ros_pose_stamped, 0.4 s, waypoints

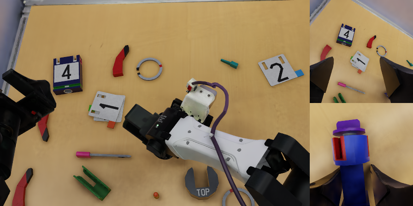R 322 12 22, 62 -34 -71, -49 -87 -1, 47. L 288 319 286, 93 22 -31, 33 -87 38, 85. Camera 2 -2 854, 43 12 -90, 6 -99 -10
right_pose: {position: {x: 0.3217, y: 0.0118, z: 0.0224}, orientation: {x: 0.895, y: -0.233, z: 0.368, w: 0.092}}
right_gripper: {position: 0.0472}
left_pose: {position: {x: 0.2882, y: 0.3186, z: 0.2862}, orientation: {x: 0.768, y: 0.254, z: 0.585, w: 0.053}}
left_gripper: {position: 0.0848}

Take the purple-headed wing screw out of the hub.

right_pose: {position: {x: 0.2900, y: 0.0170, z: 0.0532}, orientation: {x: 0.896, y: -0.232, z: 0.363, w: 0.110}}
right_gripper: {position: 0.0484}
left_pose: {position: {x: 0.2882, y: 0.3186, z: 0.2864}, orientation: {x: 0.768, y: 0.254, z: 0.586, w: 0.053}}
